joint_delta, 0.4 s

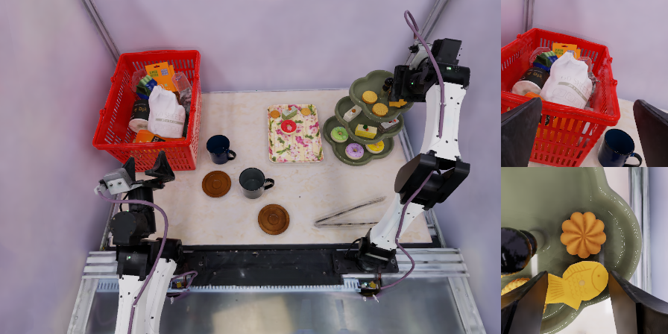R joints -18 107 120 -60 -10 -9, 451 -424 283, 67 -4 -74, -7 -100 -1, 56. L joints -6 5 27 -3 -14 -10, 206 323 345, 94 15 31, 7 -97 25, 86. Camera -170 27 954, 49 3 -87, 0 -100 -4

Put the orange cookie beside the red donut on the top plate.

R501484443548490486489
